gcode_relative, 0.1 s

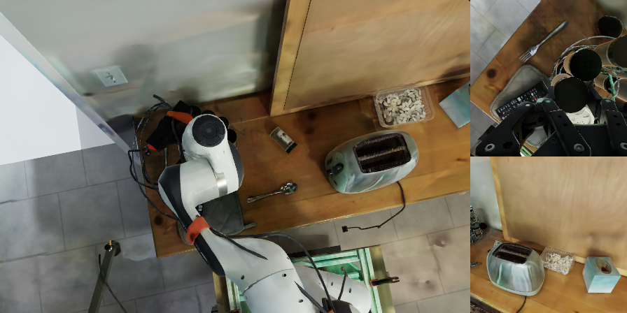R 420 297 264, 14 18 -97, 72 -70 -2, 43. Camera 121 218 1448, 22 -3 -97, -13 -99 0

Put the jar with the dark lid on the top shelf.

G91 G1 X0.3 Y0.6 Z-1.3 A0.0 B0.0 C-0.5 S3.3
